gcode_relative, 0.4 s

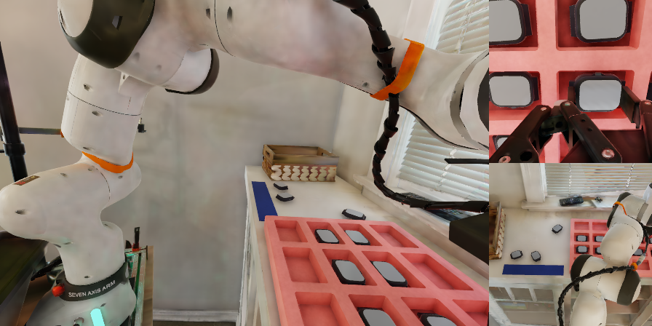R 442 -495 44, -2 1 -100, 38 93 1, 52. Camera 150 -474 286, 39 89 -26, 92 -38 7

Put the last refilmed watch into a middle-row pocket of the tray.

G91 G1 X-0.5 Y0.0 Z0.3 A0.0 B0.0 C0.0 S66.8
